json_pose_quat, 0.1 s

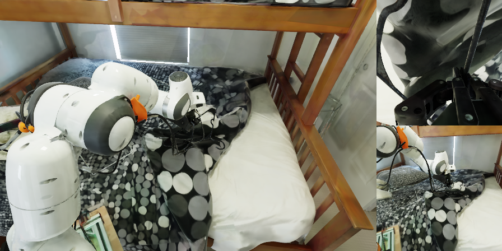R 613 337 243, 28 17 -94, -31 95 8, 7. Camera 162 -302 906, 43 63 -65, 82 -57 0
{"arm": {"position": [0.613, 0.337, 0.243], "rotation": [0.154, -0.147, 0.975, 0.066], "gripper": 0.007}}

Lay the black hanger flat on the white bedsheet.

{"arm": {"position": [0.612, 0.336, 0.245], "rotation": [0.155, -0.153, 0.974, 0.065], "gripper": 0.000}}
